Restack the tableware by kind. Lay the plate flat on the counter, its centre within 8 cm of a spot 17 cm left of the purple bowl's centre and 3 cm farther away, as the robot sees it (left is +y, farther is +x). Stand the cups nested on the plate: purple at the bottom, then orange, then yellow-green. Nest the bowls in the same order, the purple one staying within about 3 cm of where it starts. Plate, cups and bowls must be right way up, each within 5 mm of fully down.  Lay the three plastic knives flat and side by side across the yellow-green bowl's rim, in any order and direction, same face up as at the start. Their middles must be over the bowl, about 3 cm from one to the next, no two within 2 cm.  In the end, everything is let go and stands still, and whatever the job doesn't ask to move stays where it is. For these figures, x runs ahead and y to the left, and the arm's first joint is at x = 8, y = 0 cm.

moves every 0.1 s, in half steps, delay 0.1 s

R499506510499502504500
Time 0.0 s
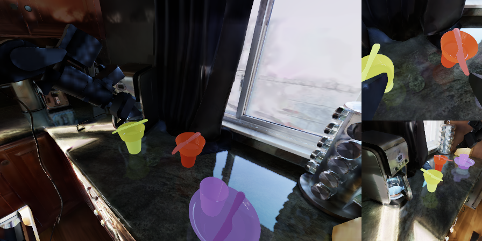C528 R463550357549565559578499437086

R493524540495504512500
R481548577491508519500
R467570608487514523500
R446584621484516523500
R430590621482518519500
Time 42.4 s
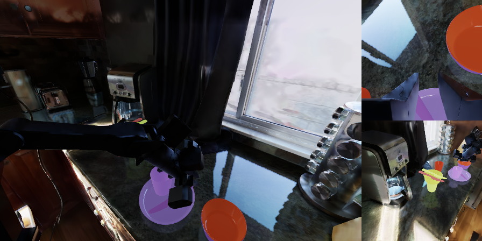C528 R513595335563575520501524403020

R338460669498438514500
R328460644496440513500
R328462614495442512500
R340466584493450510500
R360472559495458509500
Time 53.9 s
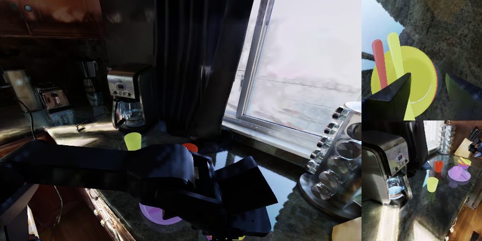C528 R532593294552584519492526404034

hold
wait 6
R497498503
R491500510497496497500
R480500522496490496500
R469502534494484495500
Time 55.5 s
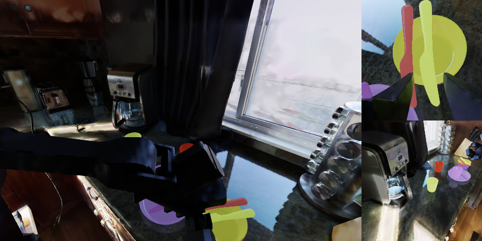C528 R517595306554581524515519403032

R418530545490472488500
R417534541490472488500
R418538536490472488500
R422540529490474488500
R427540523491476489500
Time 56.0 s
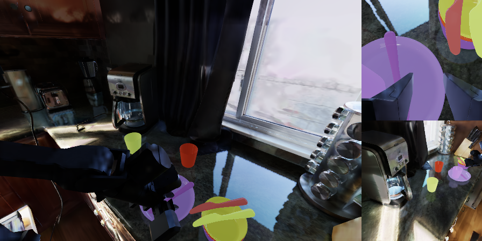C528 R497602316555577531540508409032

R437536518492480490500
R450532514494484492500
R462524509495488493500
R478514504498494496500
R493506502
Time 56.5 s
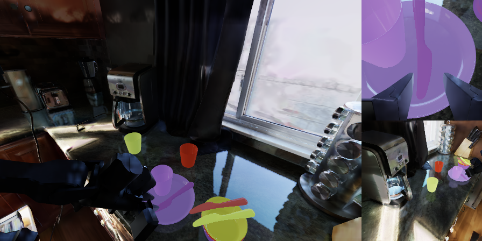C528 R483610320556575535554500416032

hold
hold
hold
hold
R507508504
R513516509
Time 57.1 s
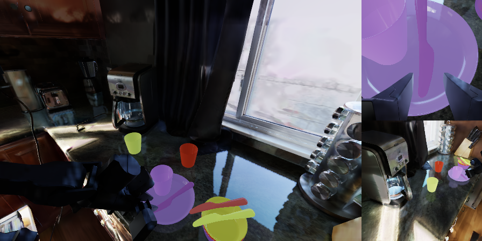C528 R483611320556574536554500416032

R519520512
R519520512
R516516509
R515518511
R516520509
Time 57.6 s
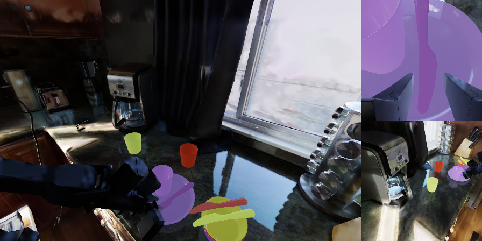C528 R487615323556575536554499416032

R517520511
R512514508
R507508504
R504506504
R503504503500500500493
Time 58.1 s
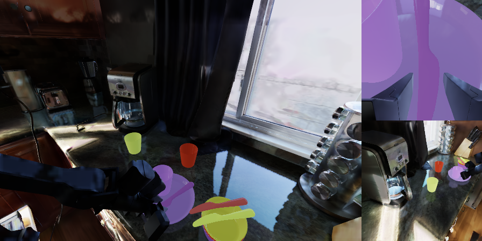C528 R490619324556575536554499416032

R501502501500500500493
hold
hold
hold
hold
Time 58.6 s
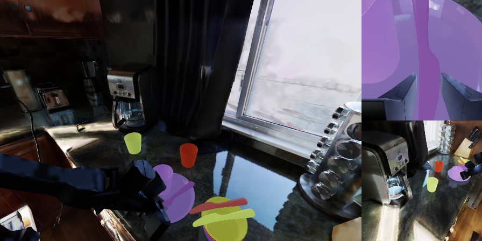C528 R490619324557574536554499416024

hold
R500500500500500500486
R500500500500500500486
R500500500500500500491
R500500500500500500493
R500500500500500500493
R500500500500500500493
R500494500
R500492500
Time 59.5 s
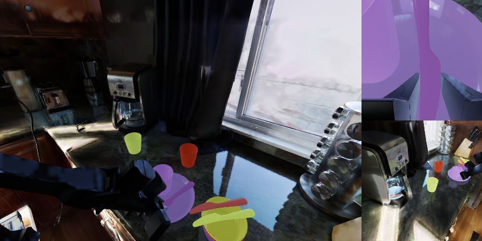C528 R490619325557574536554499416018

R501482496
R504472493
R505468494
R504474496
R503474494
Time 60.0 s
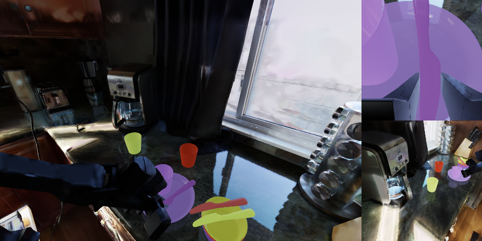C528 R491615323556575535554500416018

R504470493
R504468493
R504472496
R504472496
R505470494
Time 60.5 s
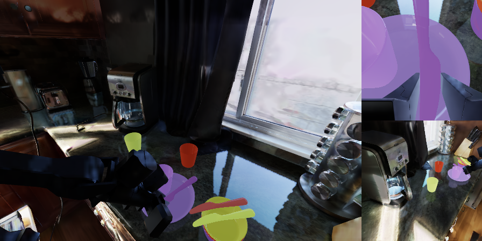C528 R492608322556575535554500416018

R504468493
R503474494
R501486499
R501494501
hold
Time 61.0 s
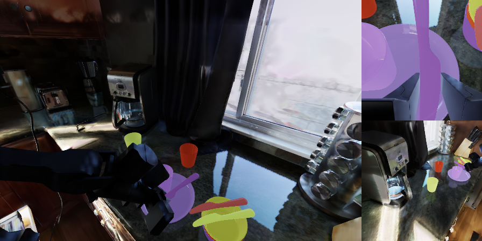C528 R492603321556575535554500416018

hold
R510494495500502500490
R530488484499512501490
R554484471497522506504
R576480456498530509500
R588480442499536510500
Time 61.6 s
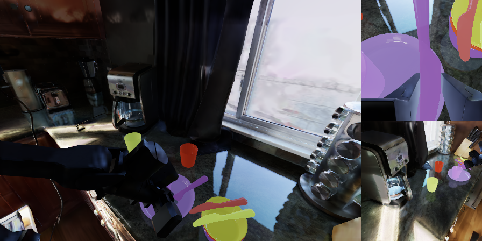C528 R500601317557577529545500411018

R589484435496540510500
R586488432496540510490
R575494436498536509490
R557498446499528507504
R535500464499516504500
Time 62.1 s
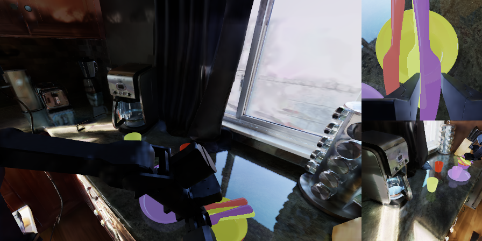C528 R521598302557582508515500401017

R512498487499506501500
hold
R500500500500500500490
hold
R500498500501500499504
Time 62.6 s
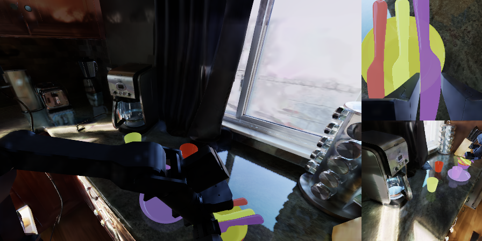C528 R524599299556583505510499401018

hold
hold
hold
R500500500500500500490
R501508501
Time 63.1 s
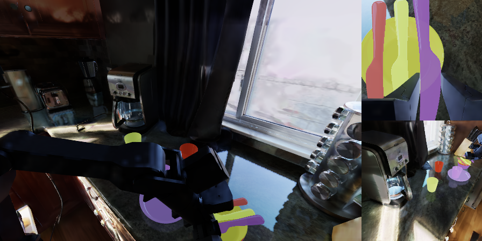C528 R524599299556583505510499401018

R503516503500502497504
R501520501
R500520500
R500512500
R500508500500500500490
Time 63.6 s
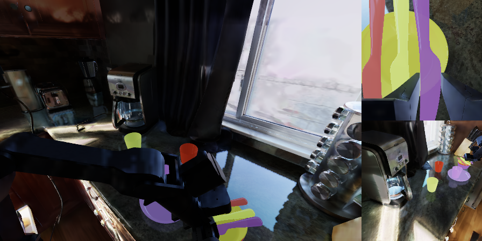C528 R524602299557582505510499400018

hold
R500502500500500500504
R500502500500500500514
R500500500500500500509
hold
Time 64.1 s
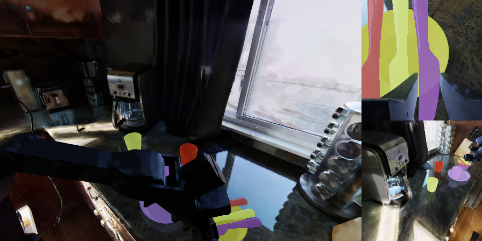C528 R524603299557582505510499400026

R500500500500500500494
R500500500500500500505
hold
hold
hold
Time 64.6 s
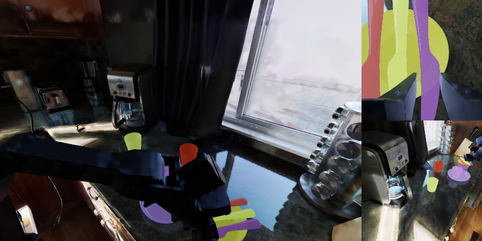C528 R524603299557582505510499400024

hold
R500488500
R500476500
R500470500
R500470500
R500472500
R499472499
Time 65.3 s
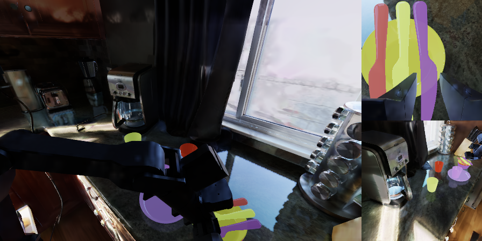C528 R524597299557582505510499400024

R499470499
R499478499500500500540
R500488500500500500540
R500498500500500500540
R500498500500500500525
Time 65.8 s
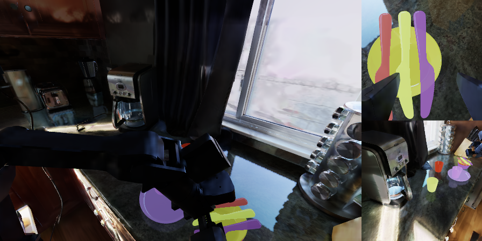C528 R524593299557582505509499400067

R500498500500500500511
hold
hold
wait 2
R501500520500494500500
R502500572500482497500
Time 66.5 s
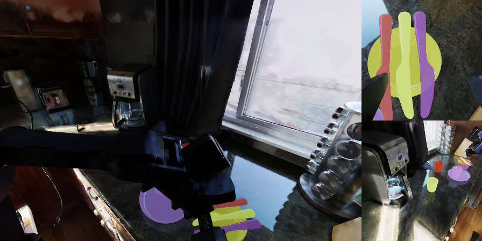C528 R524592299557582505510499400085

R498502642500466494500
R485502697501454493500
R462502725503446494500
R438502731504444493500
R423504709504450493500
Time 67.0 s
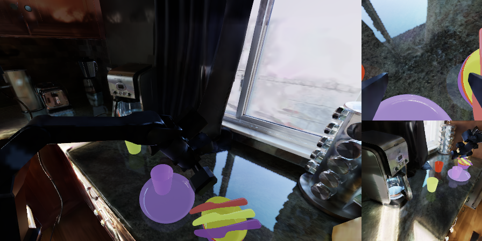C528 R519593341555579526543499410085

R425502665503460494500
R449502600501474499500
R479500538500490500500
R497500506
hold
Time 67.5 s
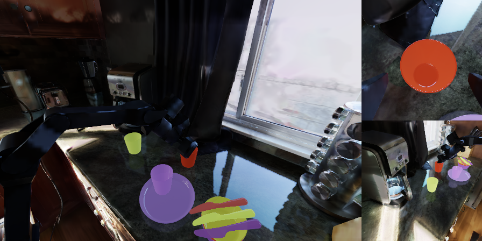C528 R506594370549577540564499423085

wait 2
R507510504
R515518508
R516522509
R512514505
R510514507
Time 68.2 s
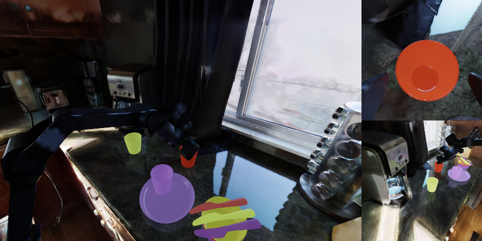C528 R508597371549577540564499423085

R513520509
R516522512
R510514509
R506506505
R504504504
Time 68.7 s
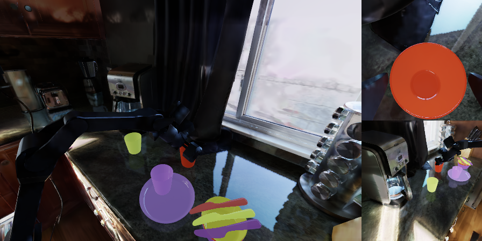C528 R511601373549577540564499423085

R504504501500500500495
R501500499500500500495
R500500500
hold
hold
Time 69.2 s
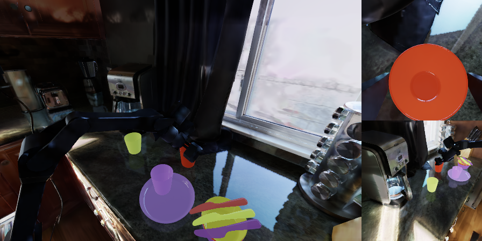C528 R512602374549578540564499423081

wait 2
R500502500500500500487
R500500500500500500487
R500500500500500500494
R500498500500500500494
R500500500500500500494
R500496500500500500504
R500492500
R499482499
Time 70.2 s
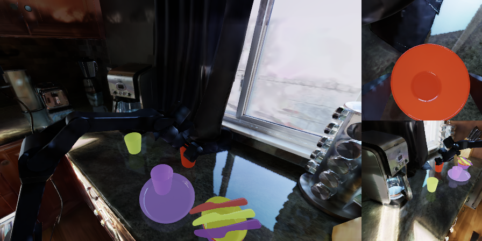C528 R512602374549578540564499423074

R499472499
R499470499
R500474500
R500476500
R500474500
